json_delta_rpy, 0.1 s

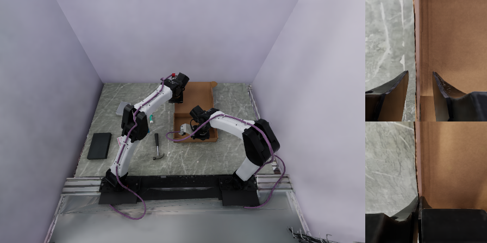R 241 -134 52, 0 17 -99, 100 1 0, 2. L 474 24 112, 57 3 -82, 1 -100 -3, 35. Camera -124 5 855, 52 -3 -86, -2 -100 2

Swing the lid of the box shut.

{"right": {"position": {"x": 0.0, "y": 0.2, "z": -0.4}, "grip": 0.00}, "left": {"position": {"x": -2.2, "y": 0.4, "z": 13.5}, "rotation": {"roll": 0.1, "pitch": -1.7, "yaw": 0.0}, "grip": 0.22}}
